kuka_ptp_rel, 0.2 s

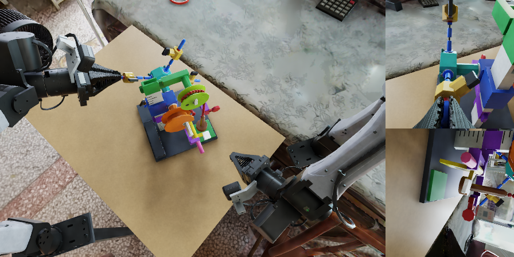R joints 116 93 41 -40 66 2, 41 -129 94, 84 38 -39, 36 17 92, 0. L joints -28 87 61 -10 52 28, 285 96 231, 6 -93 -36, -100 -7 2, 8. Camera -83 15 709, 36 -10 -93, -32 -95 -2

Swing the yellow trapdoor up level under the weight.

R: PTP_REL {A1 -0.57, A2 -0.23, A3 -1.06, A4 3.49, A5 -0.04, A6 -2.96}
L: PTP_REL {A1 -0.75, A2 0.56, A3 1.60, A4 -0.51, A5 -0.64, A6 -0.66}
L: GRIP(4.7)
